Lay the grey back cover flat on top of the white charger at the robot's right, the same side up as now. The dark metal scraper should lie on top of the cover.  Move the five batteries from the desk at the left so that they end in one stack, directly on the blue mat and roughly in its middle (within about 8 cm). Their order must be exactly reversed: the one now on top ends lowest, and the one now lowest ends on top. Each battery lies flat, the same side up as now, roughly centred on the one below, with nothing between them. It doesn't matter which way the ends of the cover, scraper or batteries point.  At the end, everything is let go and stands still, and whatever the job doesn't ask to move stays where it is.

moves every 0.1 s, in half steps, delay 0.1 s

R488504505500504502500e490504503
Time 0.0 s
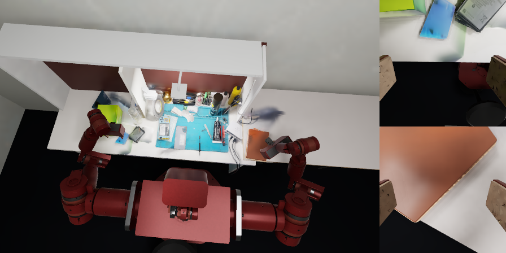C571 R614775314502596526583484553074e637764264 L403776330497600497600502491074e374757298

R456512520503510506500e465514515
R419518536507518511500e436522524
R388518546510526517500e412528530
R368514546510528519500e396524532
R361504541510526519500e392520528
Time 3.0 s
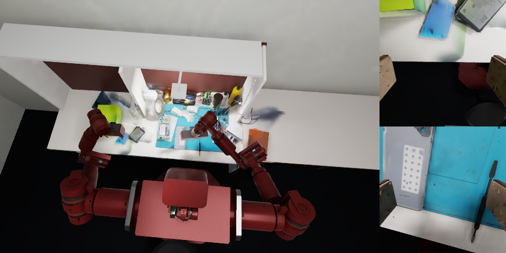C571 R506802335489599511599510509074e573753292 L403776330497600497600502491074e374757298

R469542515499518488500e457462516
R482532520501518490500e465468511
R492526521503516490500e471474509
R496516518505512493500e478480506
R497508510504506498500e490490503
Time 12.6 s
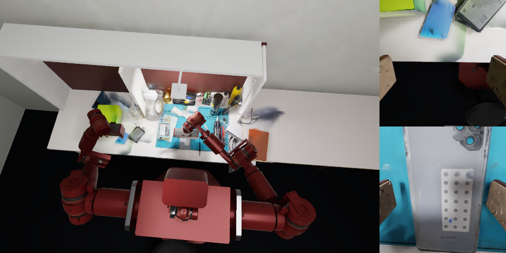C571 R500811339494599513599507492074e563750290 L403776330497600497600502491074e374757298

R504500500501502494500
R504500500501500494500
R504500500501500494500
R506500499
R504500502502500496500
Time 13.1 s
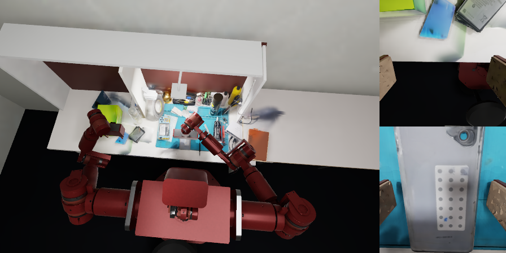C571 R501812339499599513600502492074e561749290 L403776330497600497600502491074e374757298

R502502500
hold
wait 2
R498500500
R496502500
R496502500500498500500
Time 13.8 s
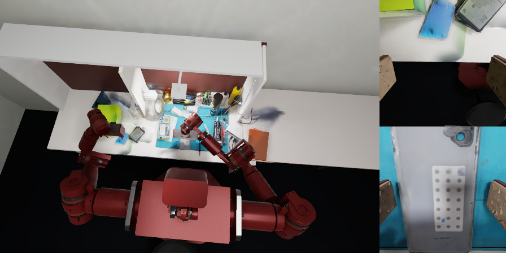C571 R502812339501599514600500491074e560749289 L403776330497600497600502491074e374757298

R496502498
hold
R498504500
R498506500
R500504500
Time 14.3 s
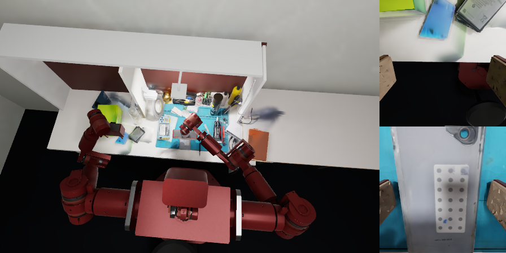C571 R501813339501599514600500492074e560749289 L403776330497600497600502491074e374757298

R500504500
R500504500
hold
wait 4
R498502500500498500500
R498504500
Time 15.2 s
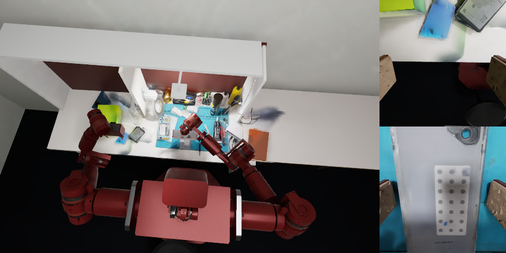C571 R501814339501599514600500492074e560749290 L403776330497600497600502491074e374757298

R498504500
R498504500
R500504502
hold
R498504500
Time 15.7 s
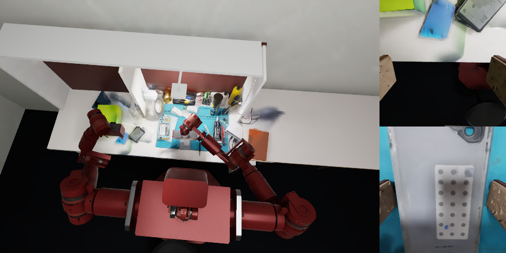C571 R501815339501599514600500493074e560748290 L403776330497600497600502491074e374757298

R498504498
R500500500
R500500500
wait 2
R500502500
R500504500
R500502500500500500488
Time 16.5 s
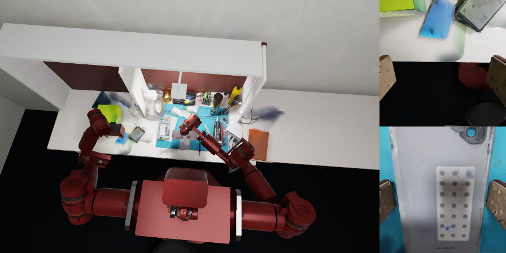C571 R501815339501599514600500493075e560748291 L403776330497600497600502491074e374757298

R500502500500500500488
R500502496500500500492
R500498498500500500492
R500502500498500500492
R498488500
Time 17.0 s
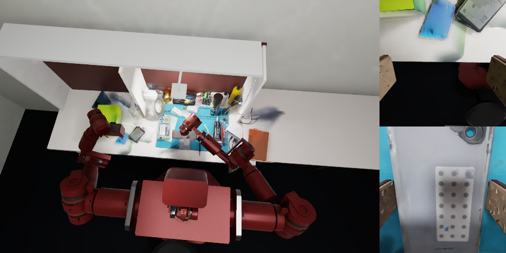C571 R500815339501599515600500493071e561748291 L403776330497600497600502491074e374757298

R500474500
R520470500500498500490
R536470501500494500490
R556464503500492500490e549522506
R569456504500488500490e559522505
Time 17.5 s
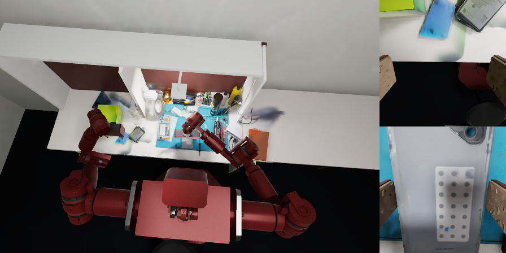C571 R506808339500599514600500497071e566749293 L403776330497600497600502491074e374757298

R575456505500490500490
R575452505500490500490
R573452505500488500490
R573454503500488500490
R573454503500490500490e547506504
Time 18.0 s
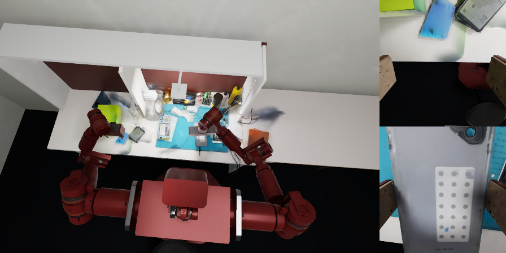C571 R525795339499599514600500508070e582752296 L403776330497600497600502491074e374757298

R573452505500490500490e542504500
R540474502
R510496501
hold
hold
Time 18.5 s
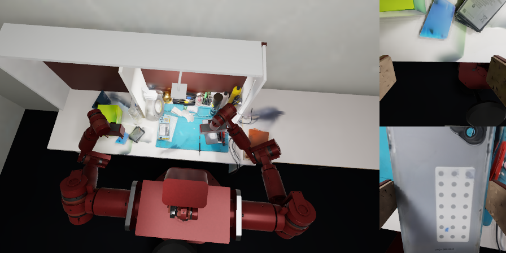C571 R537787340498599514599500513070e591752297 L403776330497600497600502491074e374757298

R515508507500496500490e514502499
R553526525500490500490e548508496
R600546541498484500490e585514488
R633558544498480500490e608516478
R642556539500482500490e612512472
R627544528502486500490e596508469
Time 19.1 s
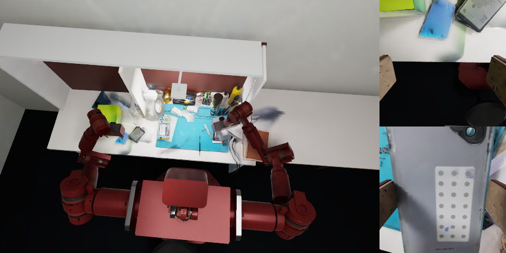C571 R559797349496599513596500528070e607754294 L403776330497600497600502491074e374757298

R584526514502492500490e558504479
R533510505e521500492
R506502501
hold
hold
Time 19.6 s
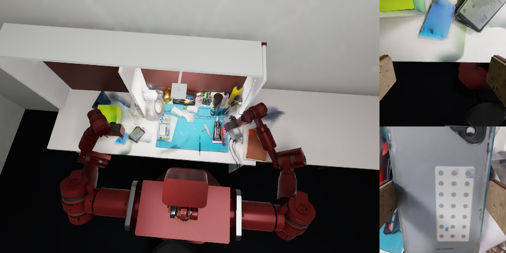C571 R574802352495599514594500533070e619755290 L403776330497600497600502491074e374757298

hold
R500502500
R500504500
R500504500
R500504500
R500504500e485512493
R500504500e483512492
R498506498
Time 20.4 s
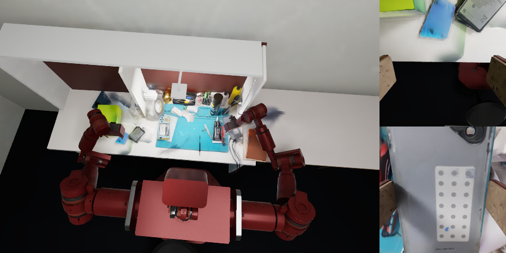C571 R574803352495599514594500534070e618756289 L403776330497600497600502491074e374757298

R498506500
hold
R500504500
R500504500
R500504500e487510493
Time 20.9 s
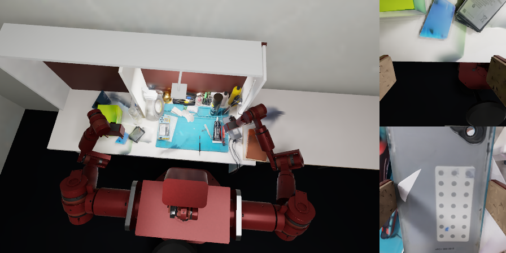C571 R574804352495599514594500533070e617757288 L403776330497600497600502491074e374757298

R500500500
R500500500
hold
hold
R500500500500500500514
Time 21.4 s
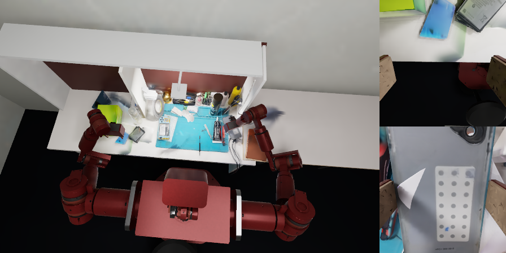C571 R574804352495599514594500534070e616758288 L403776330497600497600502491074e374757298

R500500500500500500505
hold
hold
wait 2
R500492500
R500484500
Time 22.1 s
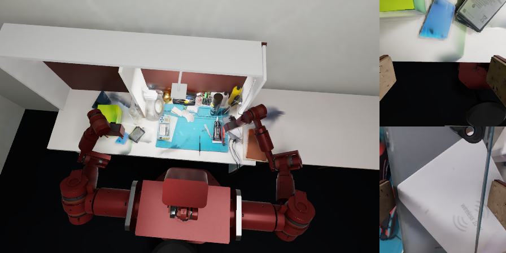C571 R574804352495599514594500533075e616758288 L403776330497600497600502491074e374757298

R498472498
R494464497
R493458495500500500471
R493454495500500500471
R496474498500500500492
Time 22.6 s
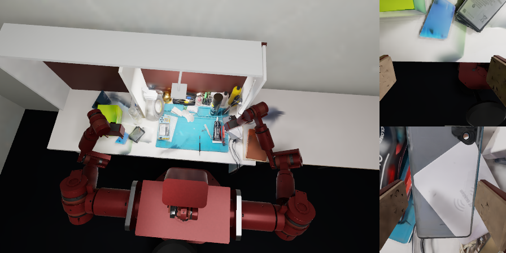C571 R573796351495599513594500534051e615756290 L403776330497600497600502491074e374757298

R498494500e490504499
Re489506495
hold
hold
hold
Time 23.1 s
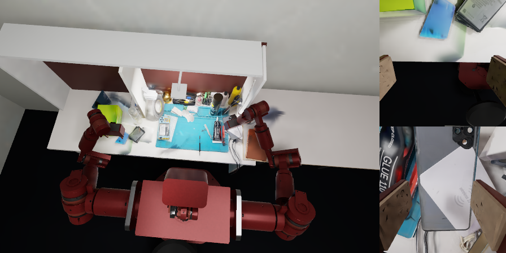C571 R573793351495599514594500533047e613756291 L403776330497600497600502491074e374757298

R496502500e498502500
R480506496500502500500e492502501
R459510488500506500500e482502504
R440512483500510500500e474502506
R428516479498512500500e467500509
R419520471498514500500e463500507
R412520464500514500500e461500508
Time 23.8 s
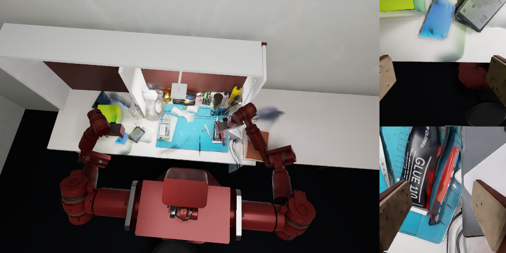C571 R558797346497599513597500524047e607756292 L403776330497600497600502491074e374757298

R410522458500514500500e458500506
R413522454500516500500e456498506
R419520453500516500500e458498506
R425520453500514500500e460496504
R433520454502514500500e462496503
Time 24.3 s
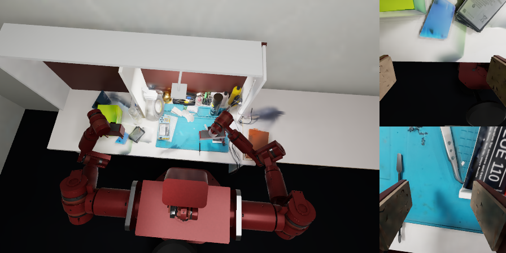C571 R535803334499599513600501507047e596755294 L403776330497600497600502491074e374757298

R446518459502512500500e468496503
R457514466500510500500e472496503
R470510475502508500500e478496502
R483504486e488498501
R493502495e494500501
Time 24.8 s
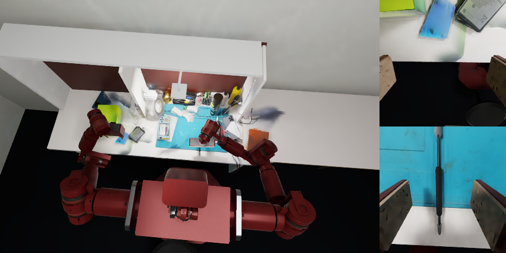C571 R524808325500599514600500497047e589755295 L403776330497600497600502491074e374757298

hold
hold
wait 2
R500514500e500504496
R500540500e501514488
R502544498e501514486
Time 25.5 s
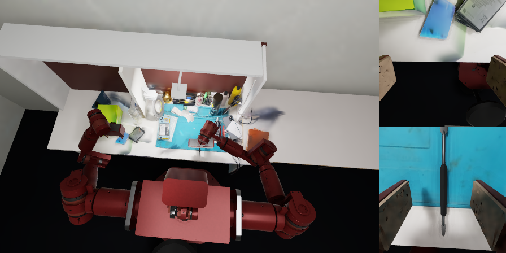C571 R523810325500599515600501497047e589755295 L403776330497600497600502491074e374757298

R502520498e499506494
hold
hold
hold
hold
R502504500500500500481
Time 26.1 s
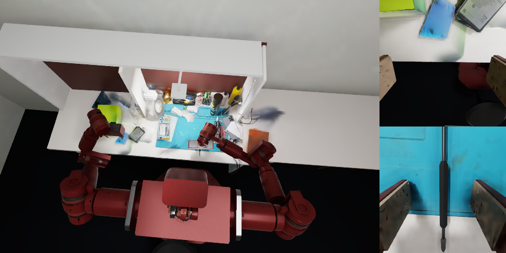C571 R523814324500599515600501497047e589757293 L403776330497600497600502491074e374757298

R504508500500500500481
R502506500500500500467e493514485
R500502500500500500470e491512487
R500500500500500500504
R500500500
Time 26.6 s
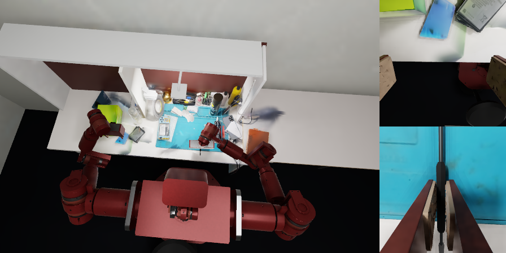C571 R524815325500599515600500497006e590758291 L403776330497600497600502491074e374757298

hold
hold
hold
hold
R500500500500502500493
R500500500500502500493
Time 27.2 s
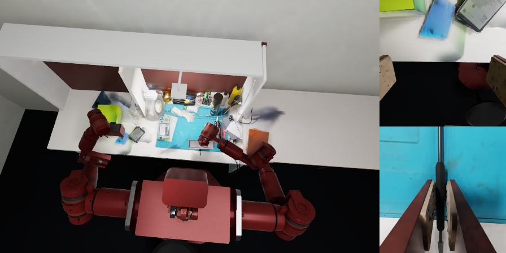C571 R524815325500599515600500497007e589759291 L403776330497600497600502491074e374757298

R500500500500500500495
R500500500500500500495e493512487
R500492500500500500495e486516481
R500486498
R519474508498496500495
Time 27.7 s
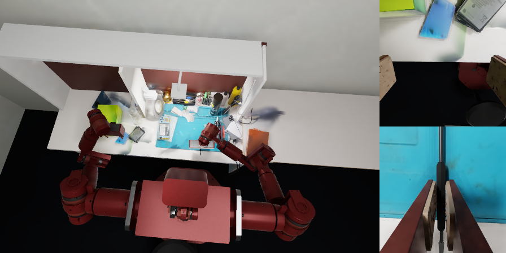C571 R524814325500599515600500497006e589760289 L403776330497600497600502491074e374757298

R537464515498490500495
R554448523500486500495e532498503
R567436528500484500495e539494506
R571434528498484500495
R571434528500482500495
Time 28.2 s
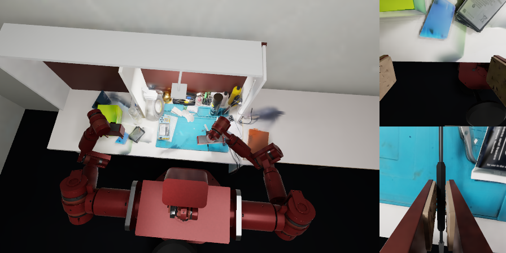C571 R536801329498599514599500510006e596758292 L403776330497600497600502491074e374757298

R542462518500492500495
R511492505e498504496
Re491510491
hold
hold
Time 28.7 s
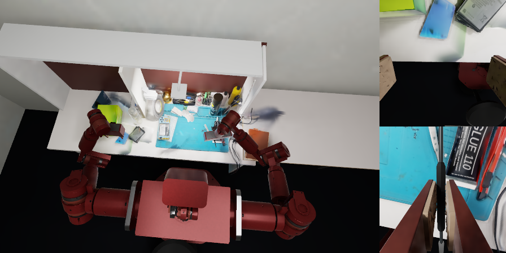C571 R543794333498599514599500515006e602755294 L403776330497600497600502491074e374757298

hold
R509502507e506502497
R528510522500494500495e522502496
R554518537500488500495e542500494
R575524547498486500495e555498491
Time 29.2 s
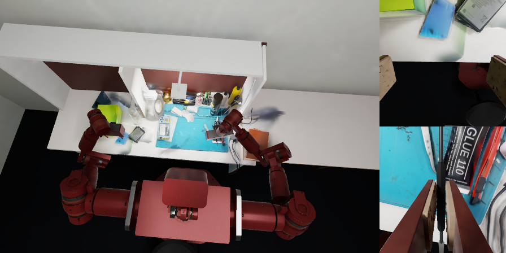C571 R548795336497599514598500520006e605755294 L403776330497600497600502491074e374757298

R589526552498486500495e561498488
R595524551500488500495e563496486
R591520546502488500495e559496485
R578514535502492500495e547496486
R548508520502496500495e529498489
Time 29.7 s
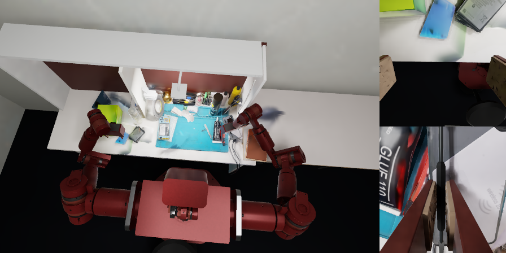C571 R571802349496599513594500533006e619754291 L403776330497600497600502491074e374757298

R519504506e512500495
R504502502
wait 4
R500504500
R500504500
R500504500
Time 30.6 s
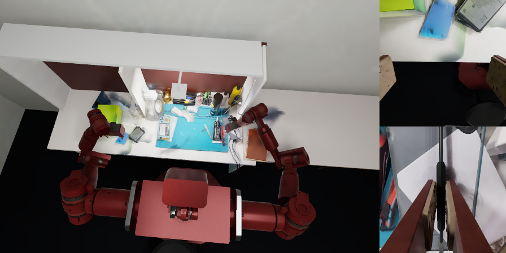C571 R575803351496599514594500534006e622754290 L403776330497600497600502491074e374757298

R500504500e483516492
R500504500e481518490
R498506498
R500504500
R500500500
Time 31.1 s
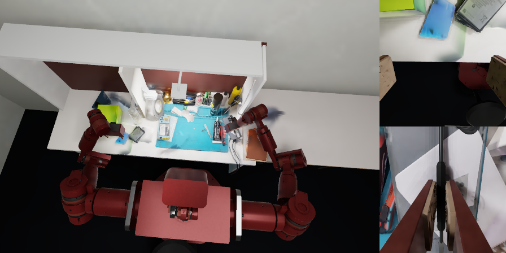C571 R575803351495599514594500534006e620756288 L403776330497600497600502491074e374757298

R500500500
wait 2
R500500500500500500514
R500498500500500500505
R500494500500500500504
R500494500500500500507
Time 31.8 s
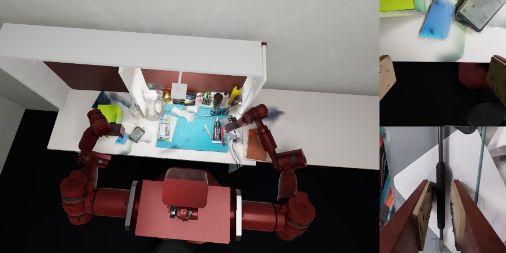C571 R575803351495599514594500534016e620756288 L403776330497600497600502491074e374757298

R500486500e488504499
R500478500e486504501
R499468490500500500506
R498458480500500500506
R497442470500500500509
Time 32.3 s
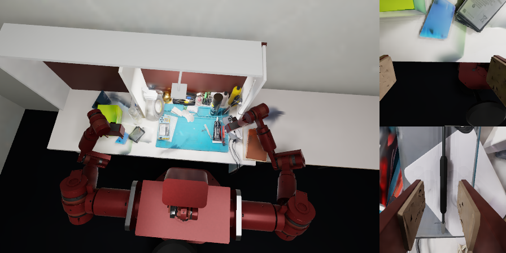C571 R575798349496599513594500534025e618756289 L403776330497600497600502491074e374757298

R499428464500500500507
R499424462500500500508e485492511
R499424462500500500507e479492512
R496460478
R498492496
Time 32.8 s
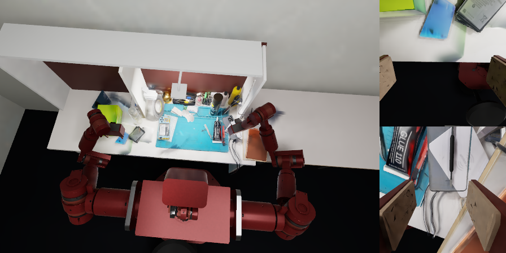C571 R574779339495599514594500534040e617754292 L403776330497600497600502491074e374757298

hold
hold
L507504505500504500500e498498500
L526518516500516498500e496494502
L545538528500530496500e492490505
L556556537500540496500e489486507
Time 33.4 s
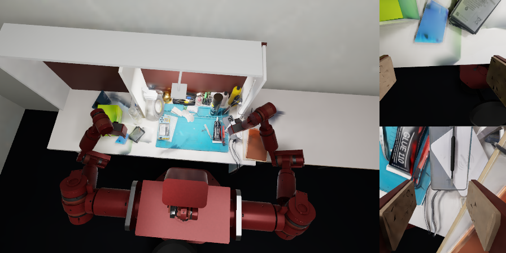C571 R574779339495599513594500534040e616753292 L407779333498600497598501482074e374756299

L560572541502546498500e489482509
L556584537502546498500e489482507
L545588532502542498500e489484507
L531582527502538500500e491486507
L518568520502530500500e494490505
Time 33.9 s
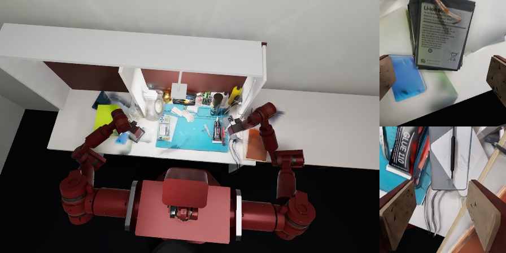C571 R574779339495599514594500534040e616753292 L422800343500600499582499442074e371752301

L509540511502516500500e496494502
L502514504e498498502
hold
hold
hold
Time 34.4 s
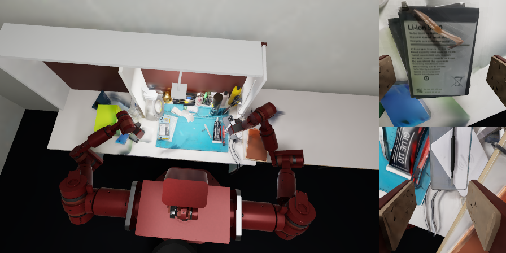C571 R574779339495599514594500534040e616753292 L424807345500600500575500434074e370751301

hold
L500508500e500502498
L500524498e499506492
L500528498e501508492
L498514498e502504496
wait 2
